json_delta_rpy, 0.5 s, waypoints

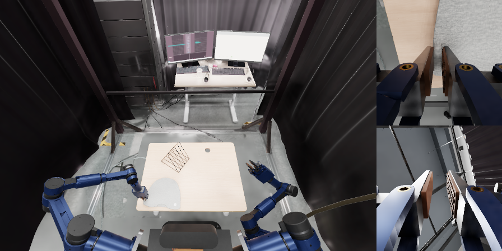R 378 -334 454, 13 72 68, -33 68 -66, 16. L 331 337 41, 1 0 -100, -7 -100 0, 8. Camera -90 -15 1304, 67 2 -75, 1 -100 -2

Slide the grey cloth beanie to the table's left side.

{"right": {"position": {"x": 4.9, "y": 0.1, "z": 0.3}, "rotation": {"roll": 10.0, "pitch": 0.0, "yaw": 5.1}}, "left": {"position": {"x": -3.0, "y": 16.0, "z": -4.7}, "rotation": {"roll": 0.0, "pitch": 0.0, "yaw": 1.4}, "grip": 0.00}}
